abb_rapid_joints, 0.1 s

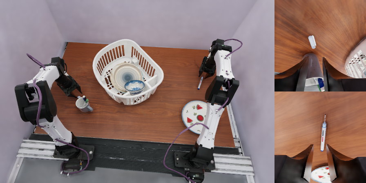R joints -12 148 142 -72 1 9, 503 -399 61, 20 -4 -98, -34 -94 -3, 32. L joints 16 102 70 -50 7 -30, 309 355 67, 14 -9 -99, 71 -69 17, 33. Camera -122 -12 906, 49 2 -87, 7 -100 1
T_ROB_R: MoveAbsJ [-11.5,148.1,141.8,-71.8,1.4,8.9], vmax, fine, tool0;
T_ROB_R: g_MoveTo 32.5;
T_ROB_L: MoveAbsJ [16.3,101.8,69.5,-50.3,7.0,-30.5], vmax, fine, tool0;
T_ROB_L: g_MoveTo 33.2;

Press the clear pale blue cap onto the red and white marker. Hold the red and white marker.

T_ROB_R: MoveAbsJ [-11.4,149.1,140.9,-73.0,3.0,9.3], vmax, fine, tool0;
T_ROB_R: g_MoveTo 33.5;
T_ROB_L: MoveAbsJ [15.7,106.9,72.8,-54.3,3.5,-36.3], vmax, fine, tool0;
T_ROB_L: g_MoveTo 33.5;
